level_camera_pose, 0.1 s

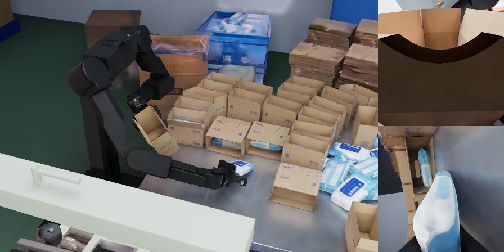R 190 1199 1433, 52 33 79, -18 94 -28, 29. L -160 1101 1598, 52 31 -79, -82 43 -38, 88. Camera 1253, 0 56 83, 100 0 0
R547800608552533579482594472029 L460775650552531421418543462088

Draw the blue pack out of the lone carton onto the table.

R547802608552535578480594472017 L460775650553532421418543463082
